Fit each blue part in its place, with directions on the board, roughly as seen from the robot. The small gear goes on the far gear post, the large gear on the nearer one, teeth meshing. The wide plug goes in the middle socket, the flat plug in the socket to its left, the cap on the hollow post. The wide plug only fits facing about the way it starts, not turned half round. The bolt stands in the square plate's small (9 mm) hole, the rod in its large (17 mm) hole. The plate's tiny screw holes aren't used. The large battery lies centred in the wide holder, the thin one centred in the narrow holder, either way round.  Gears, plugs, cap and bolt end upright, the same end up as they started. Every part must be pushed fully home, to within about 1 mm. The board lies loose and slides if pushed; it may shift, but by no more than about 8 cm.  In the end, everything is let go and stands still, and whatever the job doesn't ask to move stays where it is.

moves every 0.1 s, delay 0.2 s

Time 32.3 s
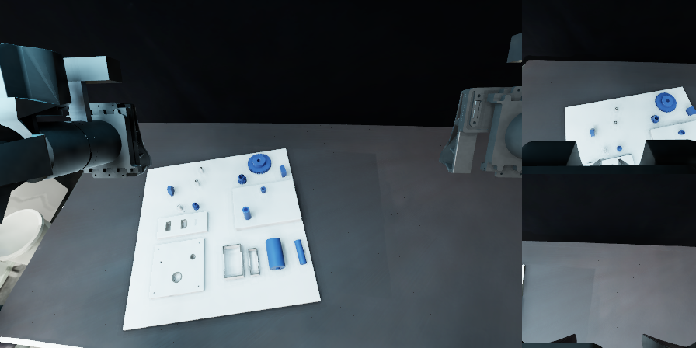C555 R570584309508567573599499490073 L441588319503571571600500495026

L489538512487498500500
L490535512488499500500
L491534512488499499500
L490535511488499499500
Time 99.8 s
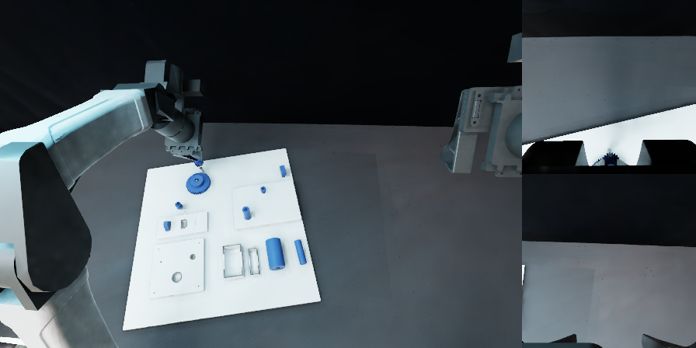C555 R570584309508567574599499490073 L449627349505589545600500490012

hold
hold
hold
hold
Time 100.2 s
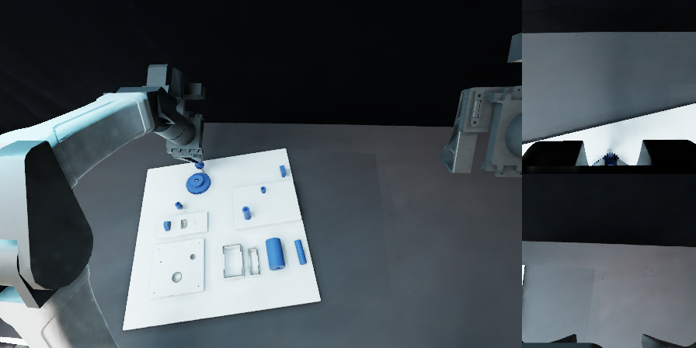C555 R570584309508567574599499490073 L449628349505589545600500490012

hold
L500502499499502501490
L500504499499503502490
L500506499499503502490
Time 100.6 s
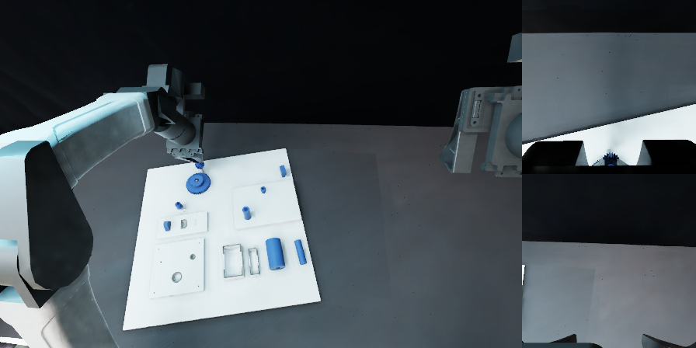C555 R570584309508567574599499490073 L449628349505589545600499491012

L500507499498503502490
L499508499498503502490
L499507499498503501490
L500506499499503501490
L500505499499503501490
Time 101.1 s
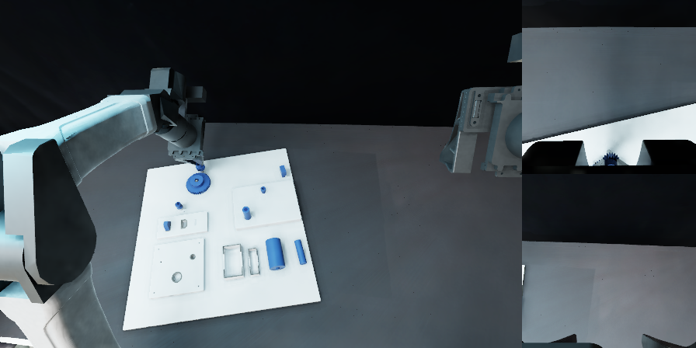C555 R570584309508567574599499490073 L449631349505590543600499490012

L500506499499503502490
L500508499498503502490
L500508498498503502490
L499509498498503501490
L499508501499503501490
L500508503
L500508505501503501490
L500507506501502501490
L500510505
